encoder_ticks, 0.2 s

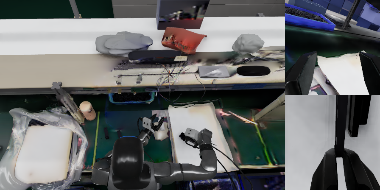R joints 4 -92 4 4 19 22 65, 176 -373 70, 2 1 -100, 85 -53 1, 7. L joints -44 2 -54 6 -44 -3 33, 316 -155 152, 79 -62 5, -58 -71 39, 49. Camera -96 -29 1101, 51 -3 -86, -4 -100 1
2097,998,2097,2093,2268,2296,2783,7,1550,2072,1431,2122,1552,2012,2420,49

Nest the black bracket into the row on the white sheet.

2009,1042,2169,2165,2204,2256,2817,0,1550,2072,1431,2122,1552,2012,2420,50
